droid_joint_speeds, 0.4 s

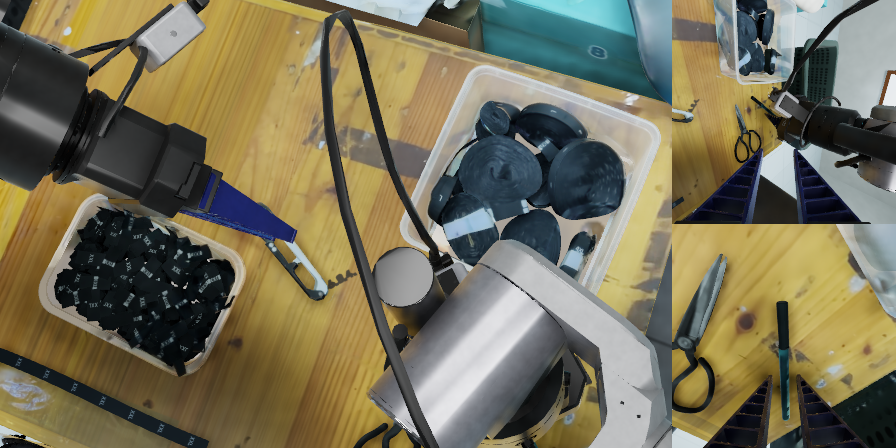R joints -40 -37 61 -107 -44 92 -66, 234 -133 13, -3 -3 -100, 72 -69 0, 26. L joints -16 37 -7 -116 85 83 58, 292 58 207, 4 -79 -61, -2 -61 79, 33. Camera 202 -152 857, 16 25 -96, 35 -92 -18

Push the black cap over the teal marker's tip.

[-0.10, -0.07, 0.07, -0.10, -0.09, 0.00, 0.11, 0.73, 0.00, 0.00, 0.00, 0.00, 0.00, 0.00, 0.00, 0.67]
